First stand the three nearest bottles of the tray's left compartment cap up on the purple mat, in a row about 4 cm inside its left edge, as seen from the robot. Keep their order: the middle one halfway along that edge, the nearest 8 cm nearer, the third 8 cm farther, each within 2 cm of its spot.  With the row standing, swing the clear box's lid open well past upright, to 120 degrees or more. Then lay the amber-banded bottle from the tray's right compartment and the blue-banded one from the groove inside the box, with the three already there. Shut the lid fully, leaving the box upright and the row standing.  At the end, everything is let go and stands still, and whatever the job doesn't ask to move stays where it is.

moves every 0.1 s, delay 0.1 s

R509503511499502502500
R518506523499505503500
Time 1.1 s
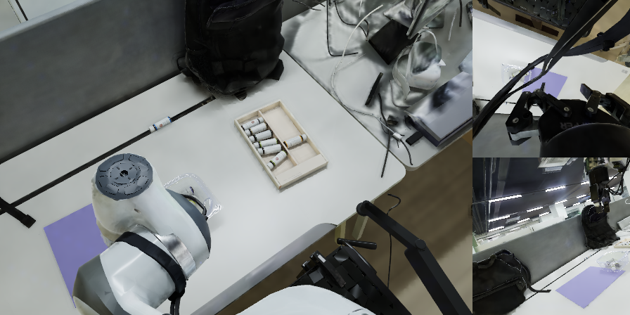C560 R449698305481598499438488422082e552608231

R527509534498507504500
R524509530499505504500
R526511531499505504500
R526513532499506504500
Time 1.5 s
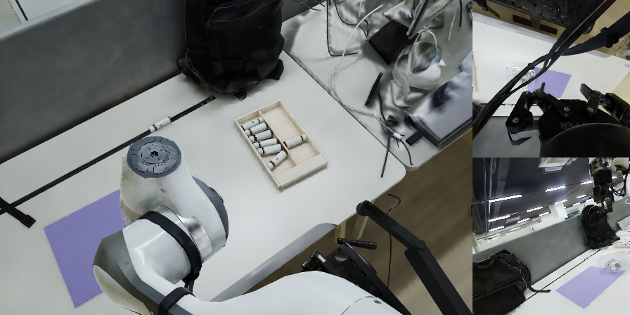C560 R455700313478597498434484427082e551608231

R529515535499507505500
R524513529499506504500
R524514530499507504493
R524515531499508504493
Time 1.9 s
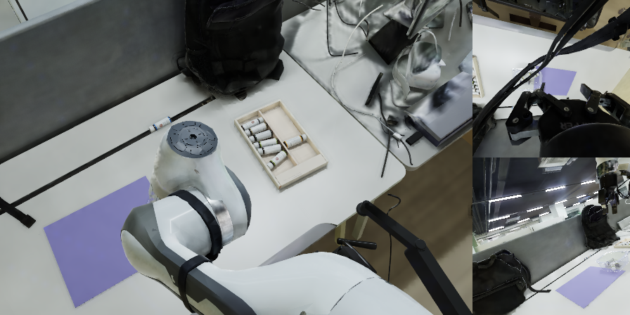C560 R462703322473596498429479433081e550607232

R527517535498509504495
R523515528499507503500
R523516529498508504494
R523516531498510504494
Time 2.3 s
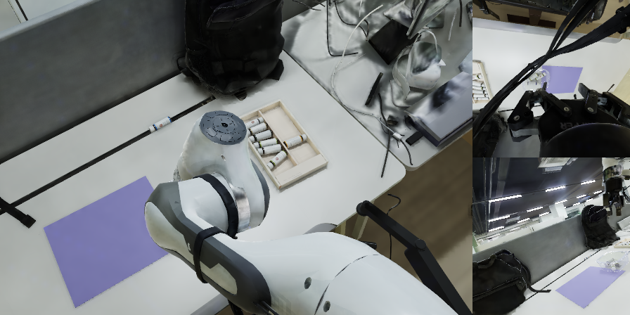C560 R469707331470595499424476440074e548606236

R525517535497511505495
R521514529498509504500
R521514531497510503493
R521515533497511503494
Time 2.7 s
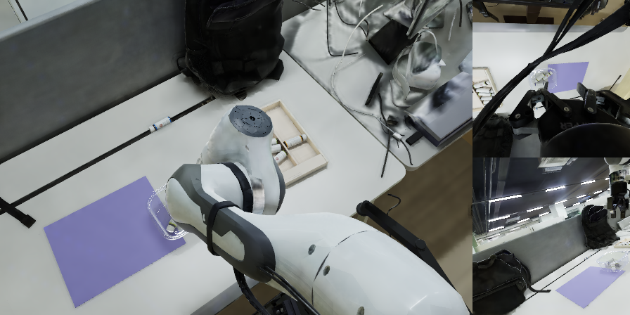C560 R477712339467594500419471449068e545604240

R524516538497513503495
R520514532498510502500
R522516533498511501493
R522517534498512500493
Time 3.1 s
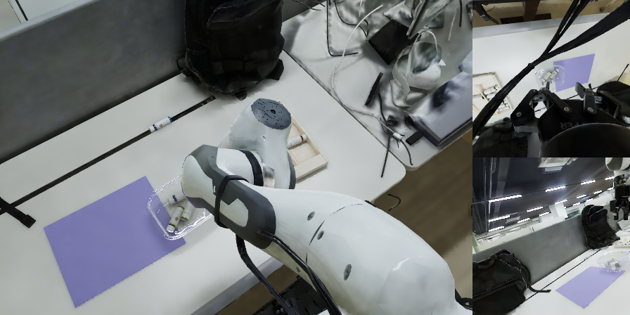C560 R483716348465594501414468460061e542602247

R525519538497514500500
R521516532498511500500
R523518533498512499494
R524519535498514499494
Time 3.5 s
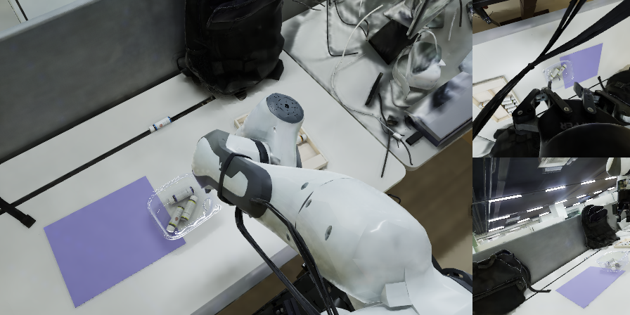C560 R489721356465594503410467473054e537601255

R527521538498516498500
R529524540498518497495
R529525541498519495495
R527524538498519495500
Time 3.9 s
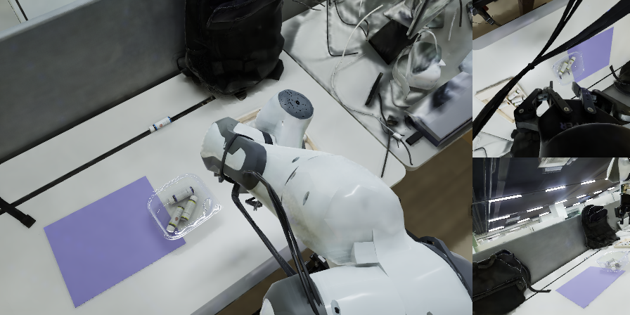C560 R497727366467594507406468487045e531601263

R526524538499520494495
R527525539500521493495
R524522534500519493500
R524523534501520492500
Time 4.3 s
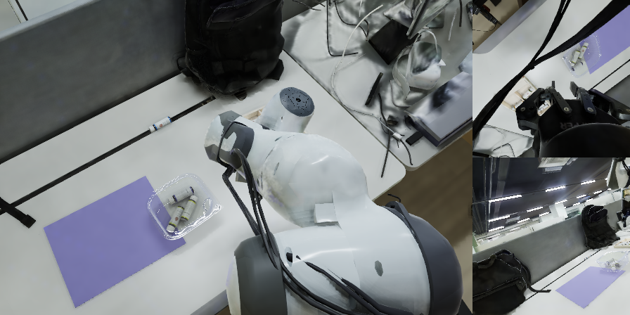C560 R504733376474596512404474505038e524602273

R525524535501521491500
R521519529502517492500
R522521530503518491500
R523523532504520489500
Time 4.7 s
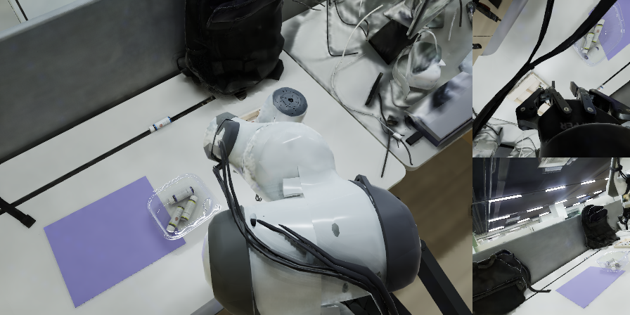C560 R511740384485597517404481522038e517605282

R525525534506522487500
R525527534507523485500
R525528533508523484500
R524527532509522483500
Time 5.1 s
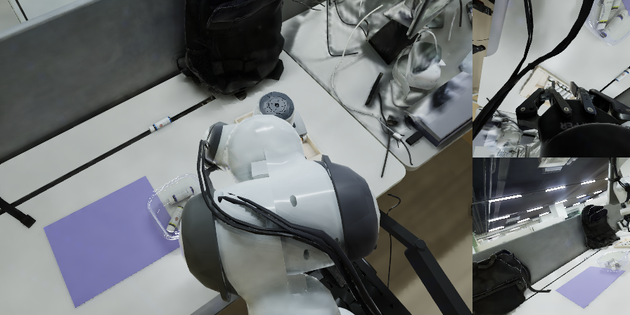C560 R518746392500597524410489542038e509610290

R523526532510521483500
R523525532512521483500
R524526532513519483500
R524527531513518483500
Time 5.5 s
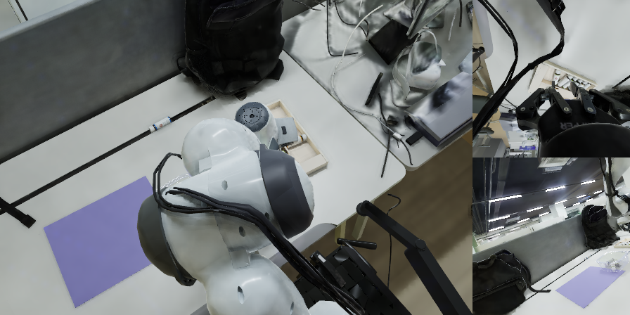C560 R523754399520593531420497560038e494619297

R520521525510513487500
R516520523507508491500
R513517520505505494500
R512515517504503497500
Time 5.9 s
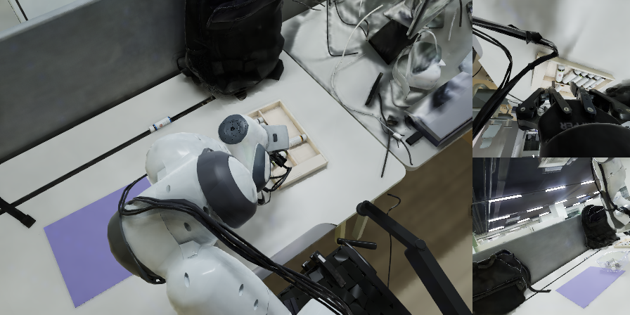C560 R528762405535587535428501569038e481633302

R510514514503503499500
R508513511
R506512510
R504510509
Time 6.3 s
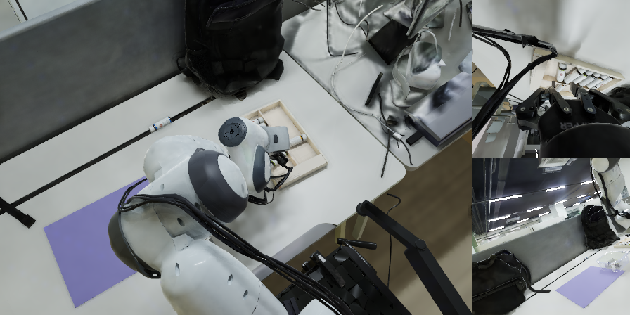C560 R531766408538585536429502570038e479638306

R502510508
R502510507
R502510507
R501507505
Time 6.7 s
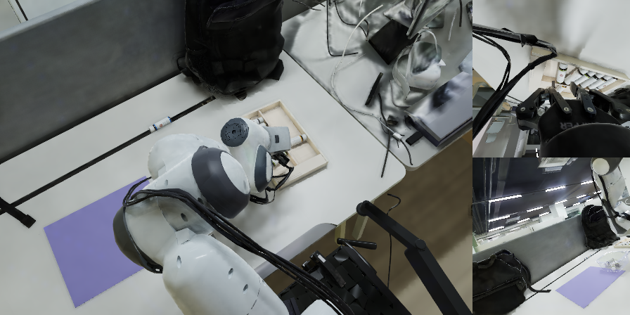C560 R532768410538585536429502571038e479640308

R501505504
R500503503
R499502503
R499501502
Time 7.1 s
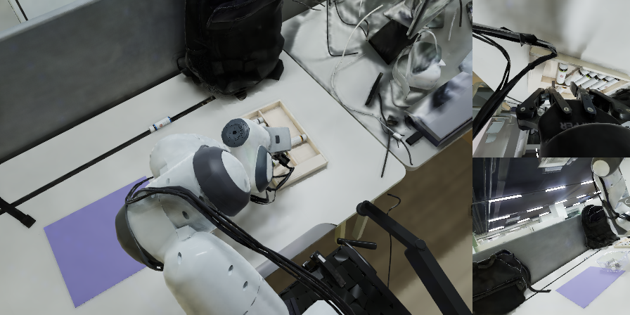C560 R532769411538585536429502571038e480642309

R499501502
hold
hold
hold
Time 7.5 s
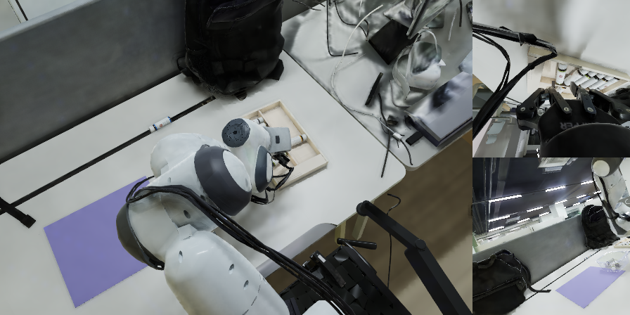C560 R532770411538585537430500571038e480642310

hold
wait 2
R499505498500501499500
R499511498500502499500
R499516498
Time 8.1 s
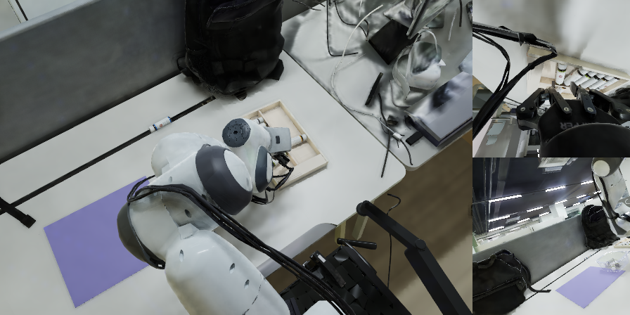C560 R532770411537585537430500572038e480642310

R500518499
R501518500
R502517501
R503516502
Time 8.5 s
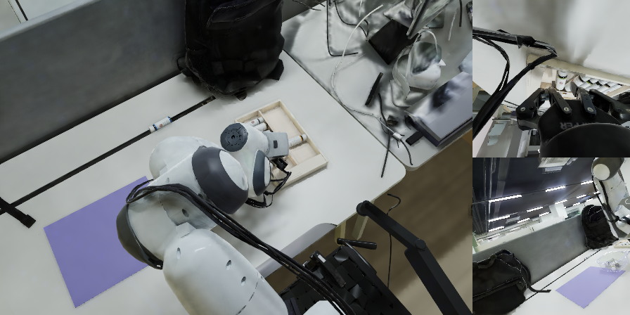C560 R531775410538585536431500572038e479645311

R502515503
R502510503
R502506503
R502503502
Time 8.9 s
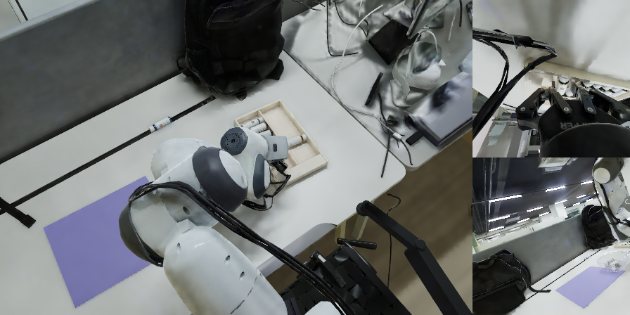C560 R532778410538585536431500572038e479648313

R501501501
hold
hold
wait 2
R501501500500500500461
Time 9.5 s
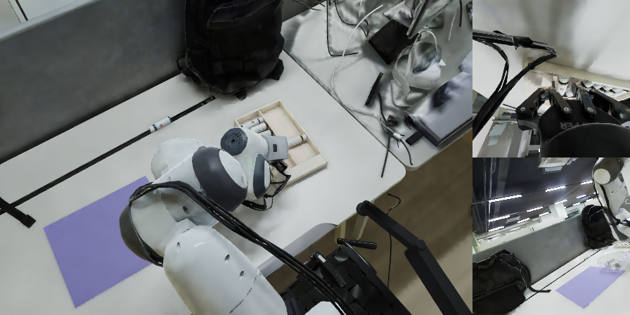C560 R532779410538585536431500573038e479648313

R501500500500500500461
R500500500500500500465
R500500500500500500473
R500500500500500500477
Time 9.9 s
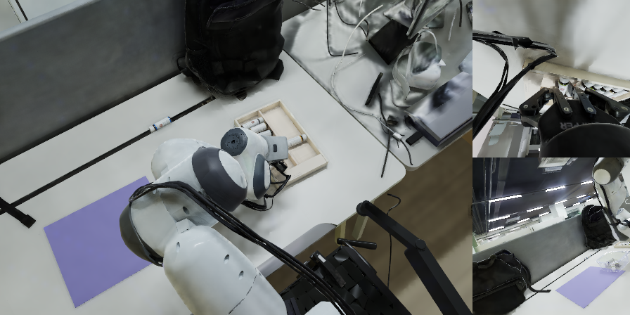C560 R532779411539585536431500573022e479649313

R500500500500500500478
R500500500500500500478
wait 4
R499490499
R498480498
R497470497
R496462495
R495468492
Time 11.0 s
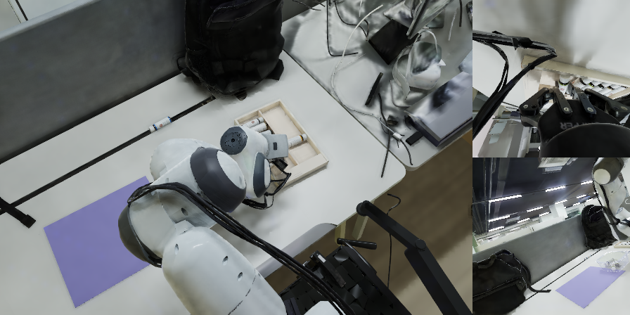C560 R532776412539584538431500572022e478648312

R496477488
R497486486497501501490
R499491487497500501490
R499493488497500501490
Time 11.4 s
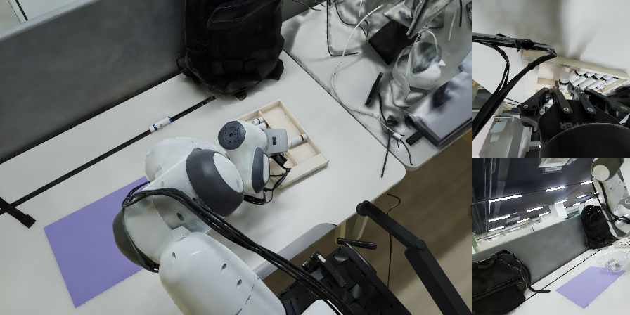C560 R531771413539584539431499573022e477645310

R499493489497500501490
R498493490497500501490
R497493493
R498495496
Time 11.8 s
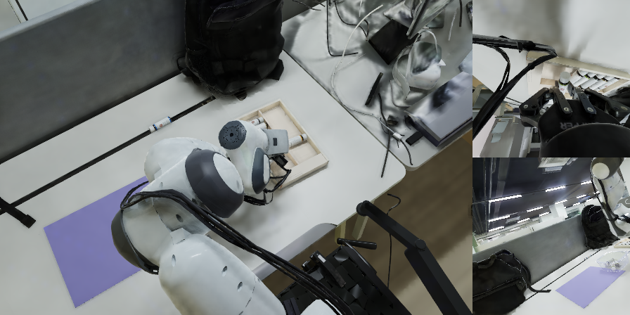C560 R531770410539584537432499573022e477643309

R499498499
hold
R502501502
R502502502
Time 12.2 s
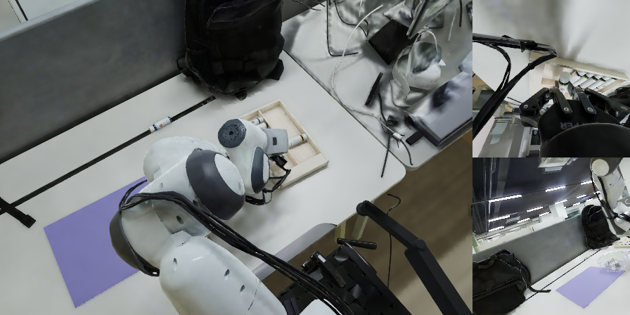C560 R531769409538585536432500573022e478641307

R502502503
R502501503
R502501503
R502501503
R501502503
R501501503
R500501503
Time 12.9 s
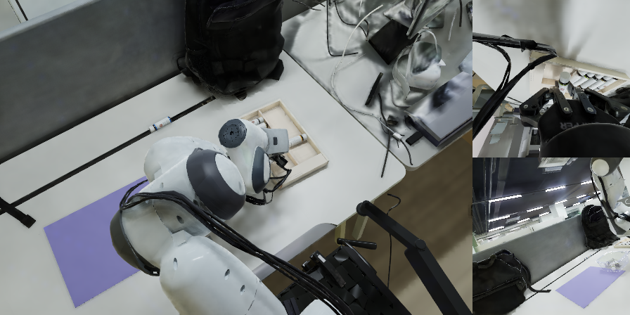C560 R531769409538585536432500573022e478641307

R499501503
R499502503
R500502502
R500502501
R500502501
hold
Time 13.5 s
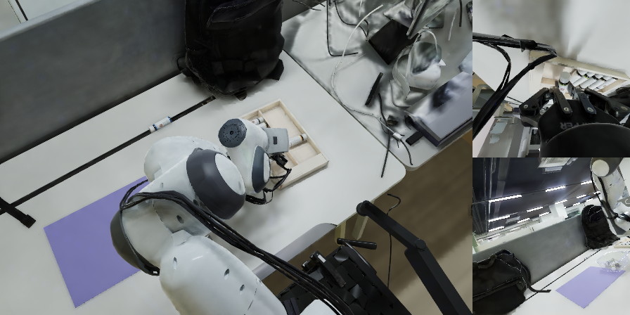C560 R531769410539585536431500573022e478642308

hold
hold
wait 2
R487487490496501507490
R473474481491502514490
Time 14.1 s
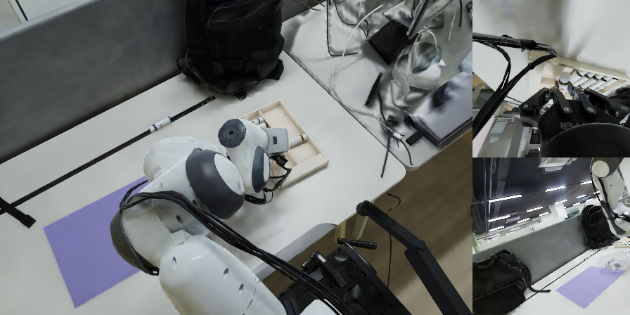C560 R531769410539585536431501573022e478641307

R462469473488502518490
R454466468487502521490
R454467464487501520490
R455474459487501519490
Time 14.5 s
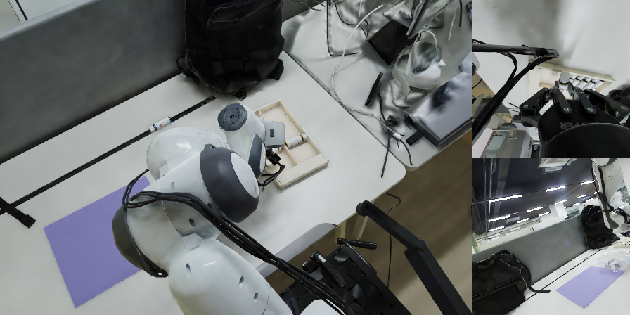C560 R522764406528592527434499575022e483633304

R455480457488501518490
R454484455488501518490
R465488464491500514490
R465489464491501514490
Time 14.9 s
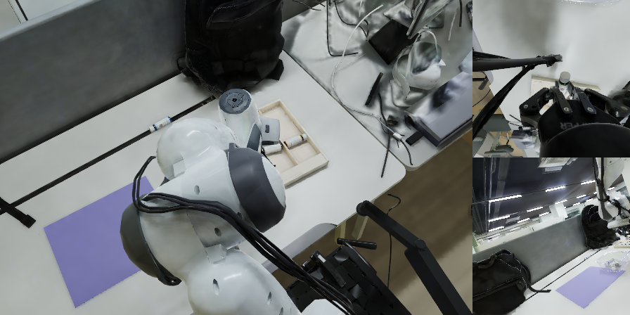C560 R511758398514598516435497576022e489623298

R464489464491502514490
R459489461490502516490
R465490467492502514490
R463490466492503515490
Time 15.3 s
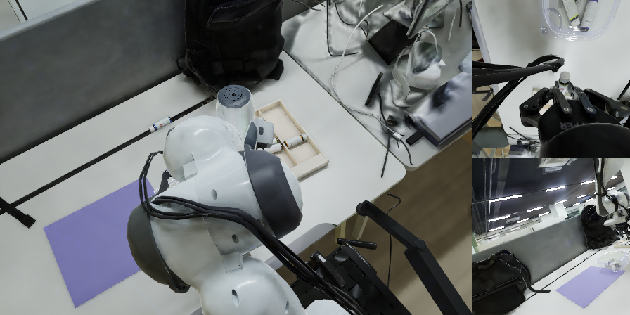C560 R501756391503600507436497577022e493618295

R462490464491503515490
R458490461490503516490
R465491467492502513490
R464491466492502514490
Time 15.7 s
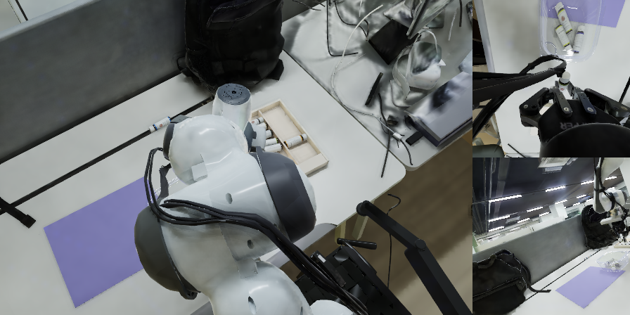C560 R491755383492600499438496578022e497615293

R462492464492503514490
R458492461490503515490
R466492467492502513490
R465492467492502513490
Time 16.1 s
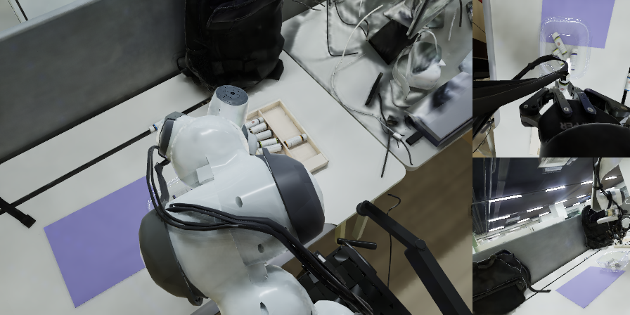C560 R480753376481598491440495580022e499614291

R464492465492503513490
R460492462491503514490
R467493467493503512490
R467493467493503512490
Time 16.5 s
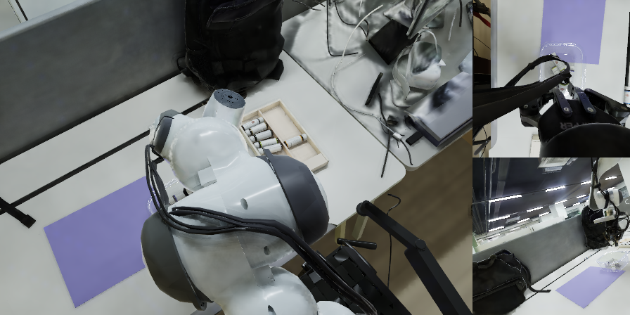C560 R470752369471595485441495581022e499613290

R465494465492503512490
R461494462491503513490
R468494468492503511490
R468494467493503511490
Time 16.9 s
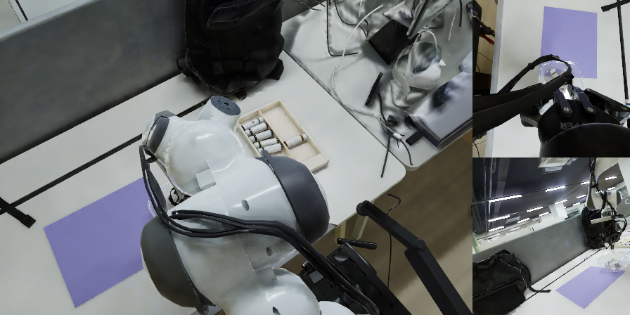C560 R460752362462590479443495582022e499612289

R466494466492504511490
R462495463491504512490
R470495468493503510490
R469496468493503510490
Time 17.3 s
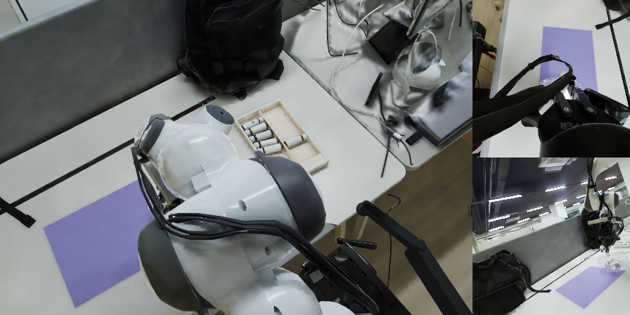C560 R449751354453584474445495583022e498612289

R468497467493504510490
R463497464492504511490
R471498470493503508490
R471500470493503508490
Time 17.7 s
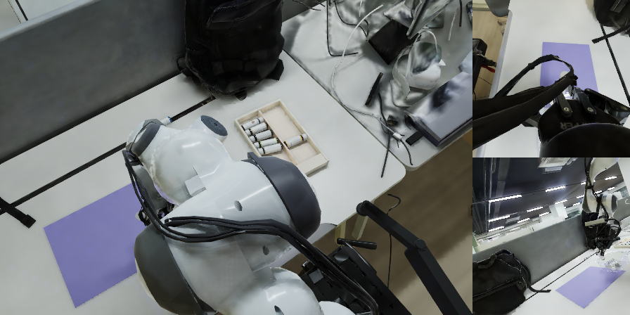C560 R439751347446578470447495585022e497613288

R469501469493504509490
R464503466492504509490
R472505471493503507490
R471508471493503507490
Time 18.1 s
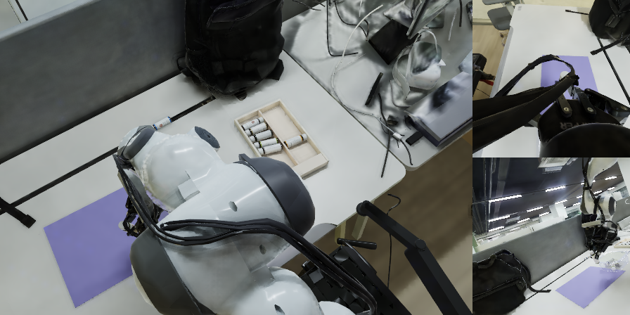C560 R429750340439572467449496586022e496613288

R469509470493503507490
R464510468492504508490
R471510473493503506490
R470512473494503506490
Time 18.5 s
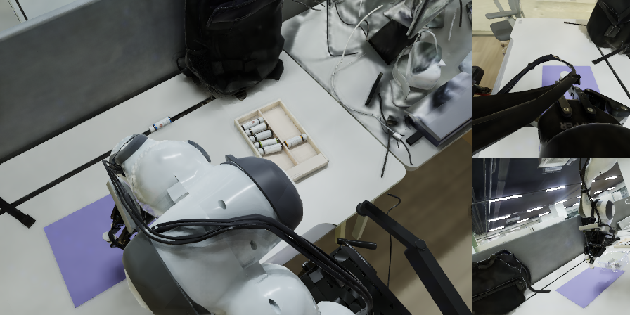C560 R419751332433565464450497587022e493614288

R468513473494503506490
R463514471493503507490
R470514476494503505490
R470519477495503504490
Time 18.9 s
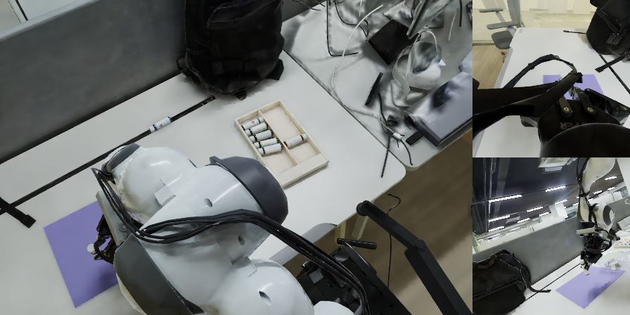C560 R410753325428559462452498588022e490617289

R469524477496503503490
R468526476496503503490
R474525479496502502490
R481528485497502501490
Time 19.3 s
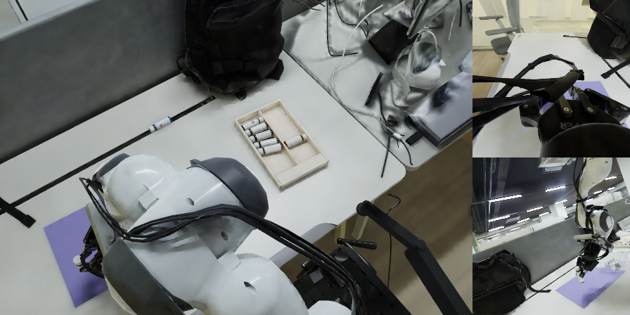C560 R401757318425554461453498588022e485621291

R487529490
R490528493
R492526493
R494522494
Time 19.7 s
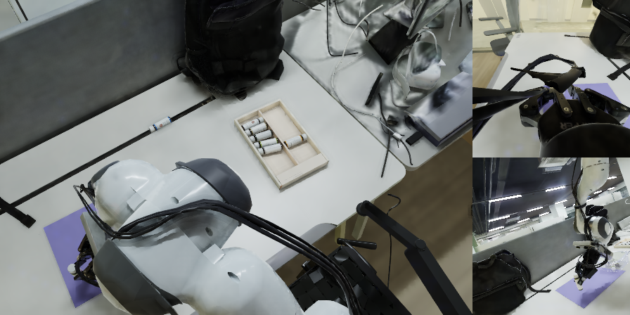C560 R397763316425553461453499588022e480625293

R496520494
R497518495
R498518495
R499518495
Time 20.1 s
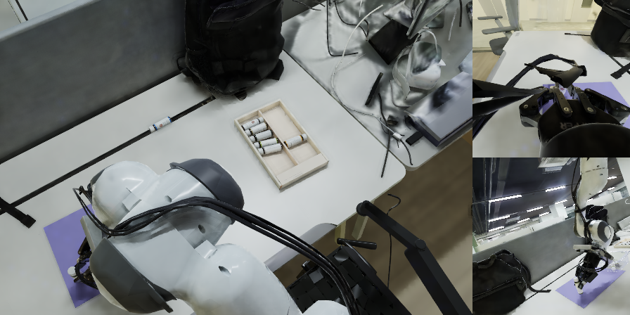C560 R396767315424552461453499588022e478628294

R500518495
R500516495
R500512495
R500509495
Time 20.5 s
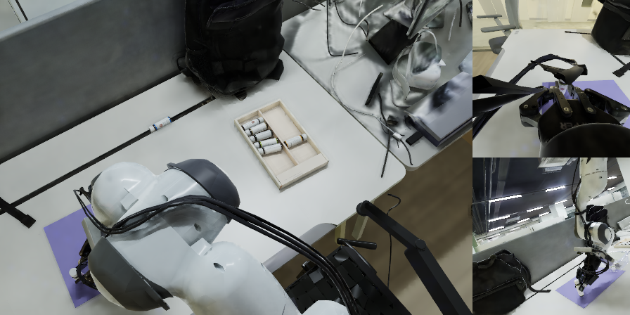C560 R396769315425553461453499588022e477630295

R500507495
R500507495
R500507495
R501507495
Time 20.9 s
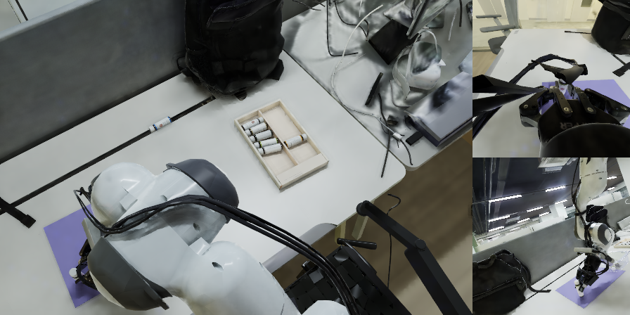C560 R396770315424552461454499589022e477630295

R501505496
R502503498
hold
R502499501
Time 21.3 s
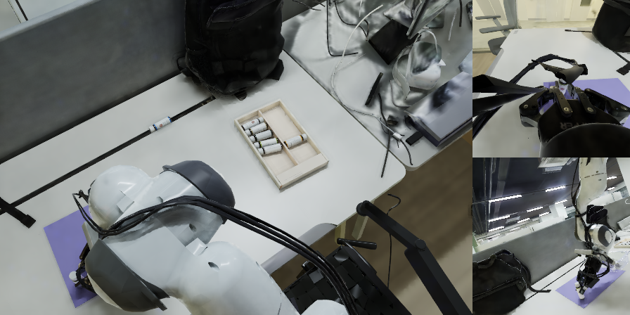C560 R396772314424552461454500589022e476631295

R502499502
R501498501
hold
R500498499
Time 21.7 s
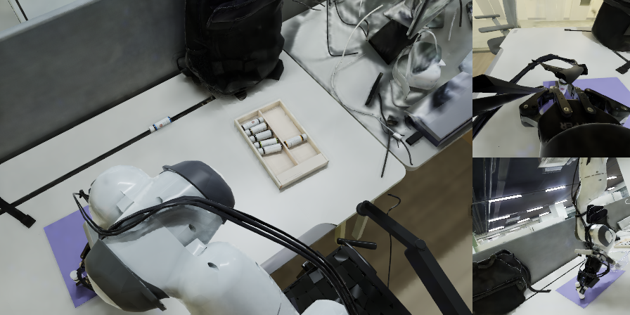C560 R396772314424553461455500589022e475631295

R500498499
R500498499
R500498499
R501498500
R501498500
R501498500
R501498500
R501498499
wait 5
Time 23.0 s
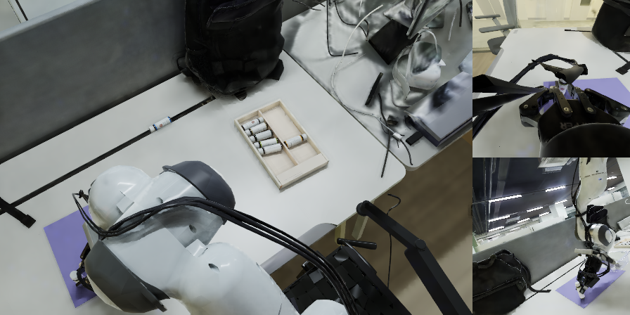C560 R396771314424553461455500589022e476631295

hold
hold
R499500501500500500522
R499500501500500500522
R499500501500500500522
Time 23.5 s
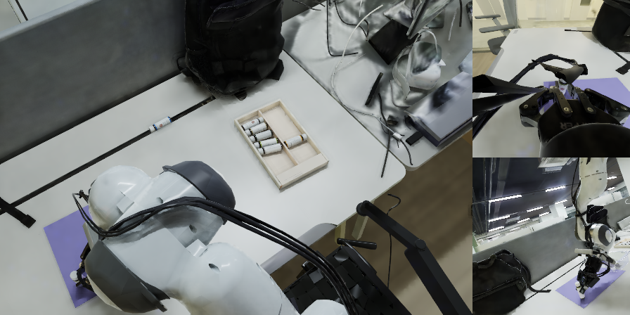C560 R396771314424553461455500589025e476631295

R499501501500500500515
R500501500500500500507
hold
hold
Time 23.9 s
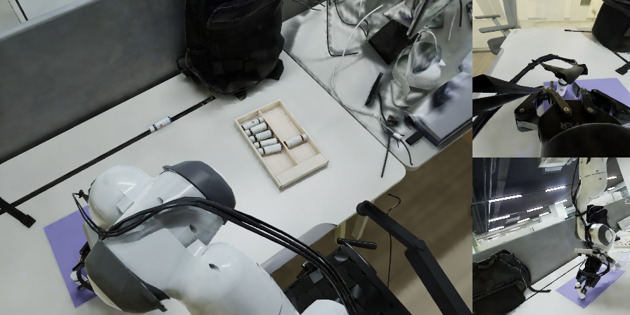C560 R396771314424553461455500589044e476630295

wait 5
R515487511
R530473521500500499500
R541468528501501497500
R546466530501502495500
R545468526500502493500
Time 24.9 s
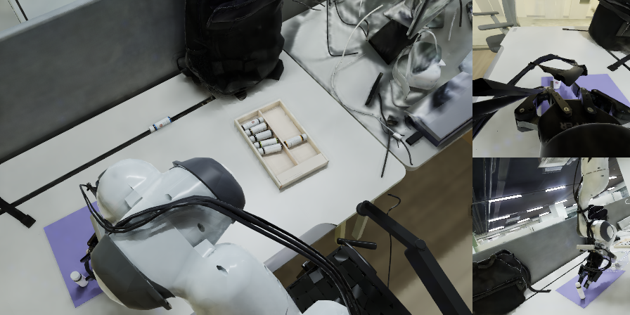C560 R403768321425555464456498590044e479628295

R533476515499501494500
R532482514500501492500
R534487516501502490500
R539489521502503488500
